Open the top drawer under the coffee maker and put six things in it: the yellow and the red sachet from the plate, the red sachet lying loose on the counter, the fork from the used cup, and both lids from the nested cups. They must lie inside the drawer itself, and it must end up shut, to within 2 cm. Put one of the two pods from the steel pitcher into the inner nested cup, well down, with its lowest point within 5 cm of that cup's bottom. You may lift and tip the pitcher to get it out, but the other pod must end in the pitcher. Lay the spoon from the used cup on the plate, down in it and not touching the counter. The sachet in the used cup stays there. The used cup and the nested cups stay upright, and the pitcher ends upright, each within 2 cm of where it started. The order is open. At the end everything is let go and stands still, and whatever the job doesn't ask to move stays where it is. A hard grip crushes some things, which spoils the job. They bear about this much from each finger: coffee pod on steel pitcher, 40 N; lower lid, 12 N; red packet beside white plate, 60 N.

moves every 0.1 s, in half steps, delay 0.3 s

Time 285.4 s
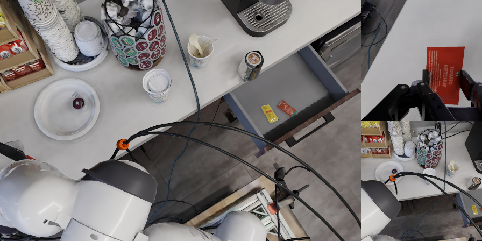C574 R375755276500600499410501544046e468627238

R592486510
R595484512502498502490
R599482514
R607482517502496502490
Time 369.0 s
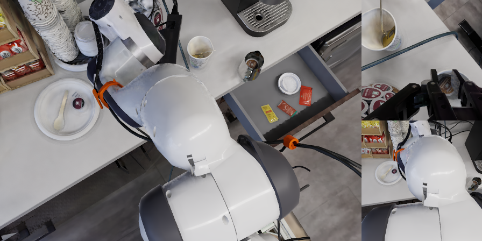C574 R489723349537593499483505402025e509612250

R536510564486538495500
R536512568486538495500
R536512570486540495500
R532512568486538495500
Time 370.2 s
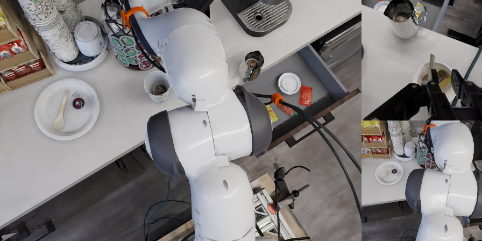C574 R515723375540587472439503421025e508636279

R492520497494508504500
R492520494494508504500
R492518494494508504500
R490518493494508504500
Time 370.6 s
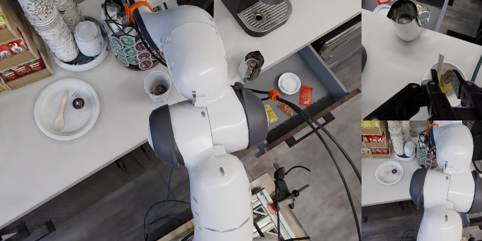C574 R517725377540587470436503423025e508641282

R486516493494506504500
R482512493494504506500
R480510493494504506500
R478508493494504506500
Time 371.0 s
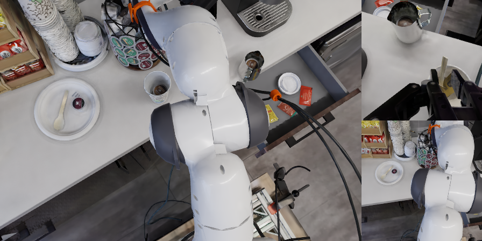C574 R519726377540587469434503425025e509642283

R478508493494504506500
R478510493494504504500
R482508495496502504500
R488506497
R492502499
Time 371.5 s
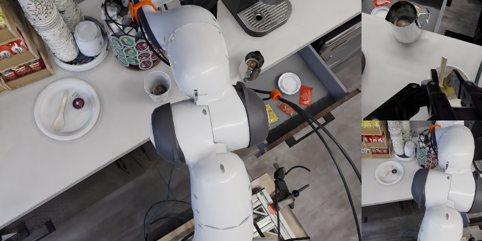C574 R518727377538587468433501426025e509642283

hold
hold
hold
hold
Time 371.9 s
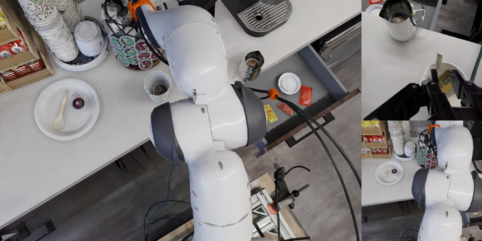C574 R516728376537587466433500426025e508644284

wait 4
R513516487
R521528477500496500500
R524530475
R526530474
R526524472
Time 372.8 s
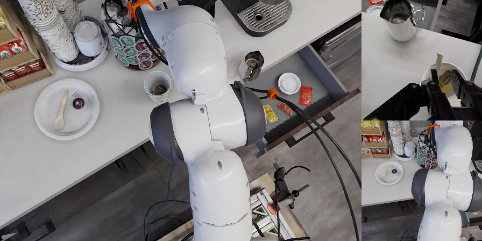C574 R517729376537586466433500426025e508644284

R524518473
R522514475
R519510477
R517508479
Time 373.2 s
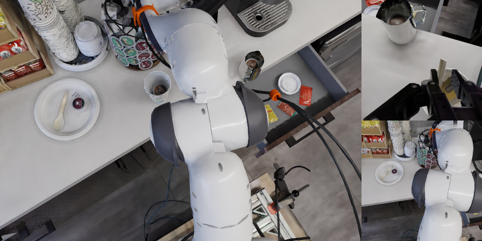C574 R520734373537586466433499426025e509642283

R517508481
R517508481
R515506483
R513504485
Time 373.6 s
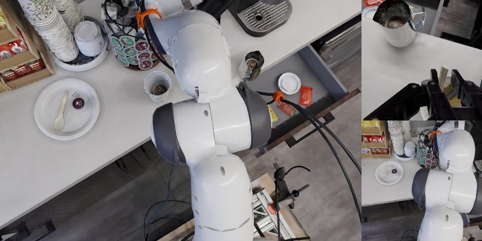C574 R522736372537586465433499426025e510640282

R511500489
R509498491
R506496492502496500475
R506496494502496500475
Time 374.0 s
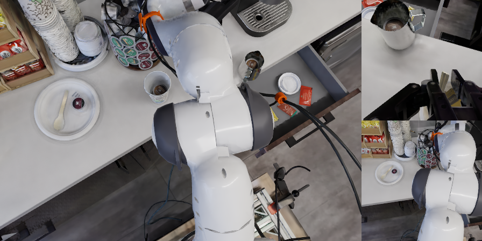C574 R523738370537586465433499426025e510639282

R506496494502496500479
R506496494502496500489
R506498494502496500492
R502498496500496500492
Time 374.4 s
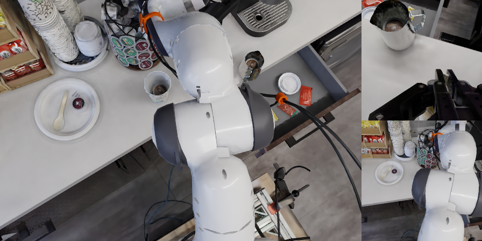C574 R523738370537586466433499426008e510638281

R500500496500498500492
hold
hold
hold
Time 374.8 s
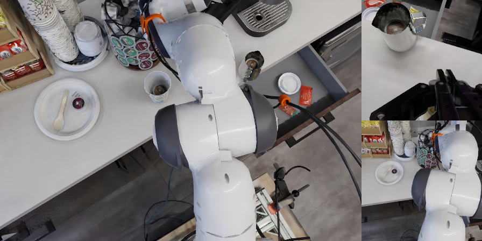C574 R524737369538587467434500425008e511637280

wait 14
R506484498
R512468493
R521444485
R525424478
R526400470
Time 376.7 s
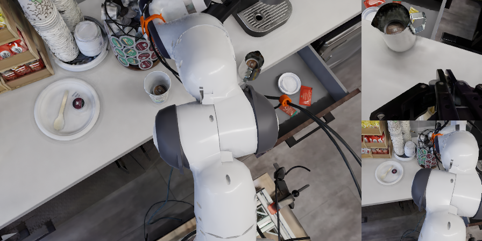C574 R524737369538587467434500425008e511636279

R524388465
R518378467
R512374471
R508388476
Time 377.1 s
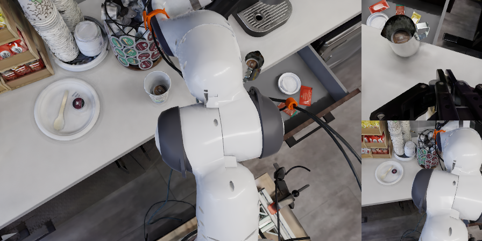C574 R528726369537587468434501425008e513632277

R503406482
R503442486
R503470488
R501488488
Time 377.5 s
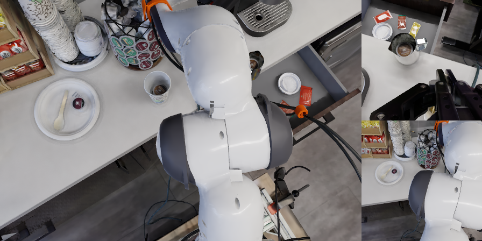C574 R529709367537587468434501425008e514627272

R501494488
R501494492
R500494494
R500496498
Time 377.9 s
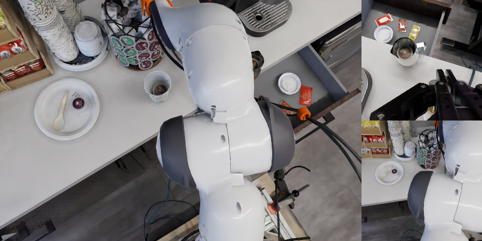C574 R529706366537587468434500425008e514626271

hold
hold
hold
hold
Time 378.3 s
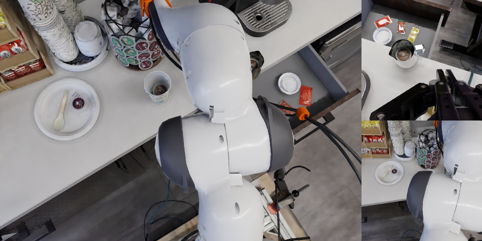C574 R529706365538586467434500425008e513626271

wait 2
R511484485
R520468471
R533474446502500502492
R541488424504500504492
R544504413506500506492
R540530408510498507492
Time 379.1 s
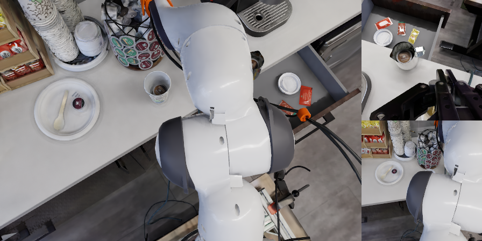C574 R531702364538586467434500425008e514624269

R536550408511498509492
R532562406511498509492
R521552423510500507492
R521552425510500507492
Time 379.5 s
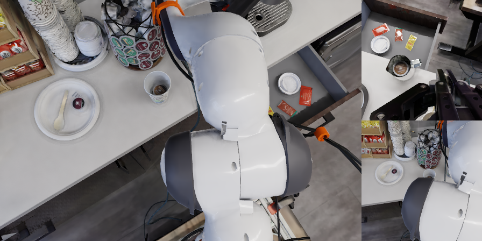C574 R537703354535588468433499425008e517617260

R521554427512500507492
R525562421513502509492
R520550435514502507492
R524550435514502507492
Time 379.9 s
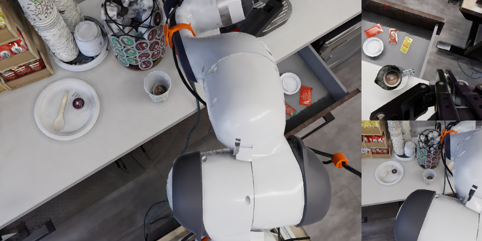C574 R541711344533590470434499425008e519611251

R528554436515502509492
R532562432515502509492
R526548444513502509492
R530552444513502509492
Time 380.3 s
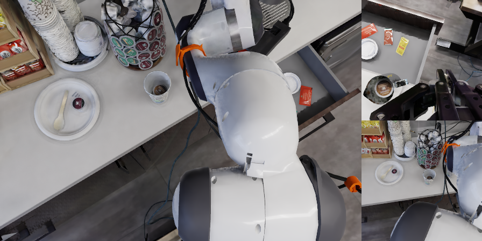C574 R546718336529592473433500426008e521608245

R533554448515502511492
R539564446517502513492
R531550454515502511492
R533552456515502513492
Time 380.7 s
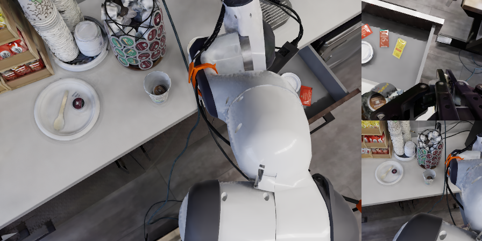C574 R551726329525594477432501427008e523606240

R532554462517502513492
R538564462519502515492
R528550468515504515492
R532554472517504515492
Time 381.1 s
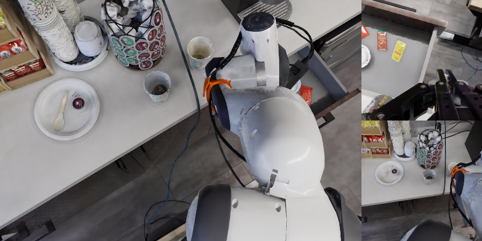C574 R558735324521596482432502427008e526606238

R537558478519504517492
R545568481521504519492
R537558484515504515492
R543562489515506513492
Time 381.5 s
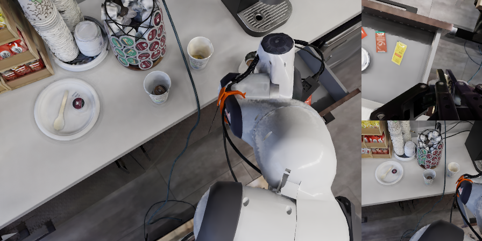C574 R564742320515598489431502427008e528606238

R544566497517506515492
R552574499519506517492
R544562499515504511492
R544570503515504511492
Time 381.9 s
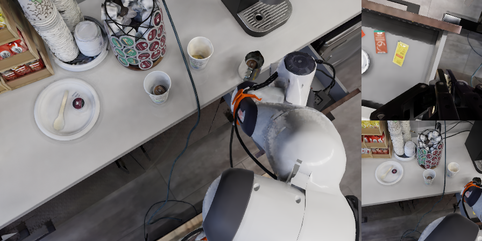C574 R571750318507600496430502429008e531607242

R535576514517504513492
R537586520519506517492
R533570518513506511492
R531578524513506511492
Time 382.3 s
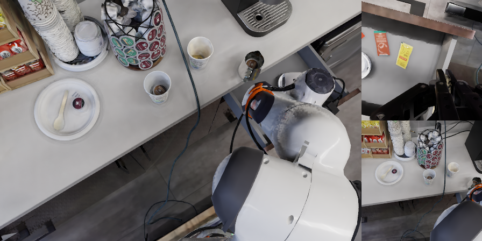C574 R577759318499600503429502430008e535611249

R522584533515506513492
R518594539517506515492
R516576531513506511492
R512580533513506511492
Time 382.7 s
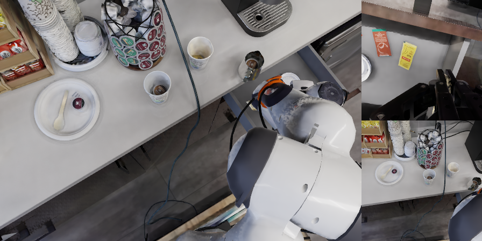C574 R581769320492599510428501431008e541617256

R506584538515506513492
R499592546517508513492
R502574536513508511492
R502574534511508509492
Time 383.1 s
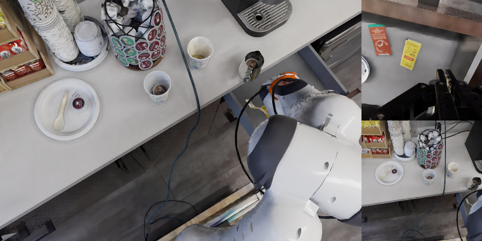C574 R582780324485598516427500431008e551624262

R500566532509508509492
R498560534510508507492
R498554530510506507492
R500546526508506505492
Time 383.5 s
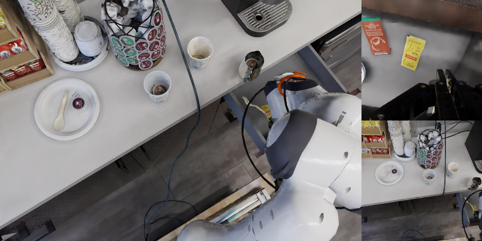C574 R581790328480596521427499432008e559633265

R501538522506506502492
R501532518506508500492
R497526518504508500492
R497524516504506500492
